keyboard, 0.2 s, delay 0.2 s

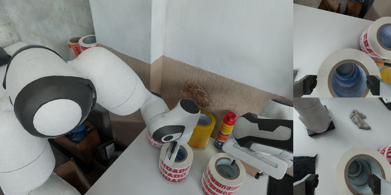R 363 654 350, -17 96 -23, -80 0 60, 77. L 115 703 466, -9 99 8, 39 -3 92, 78. Camera 873, 0 66 75, 100 0 0

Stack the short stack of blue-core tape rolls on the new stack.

L> a23 f11 w36 e4 l1
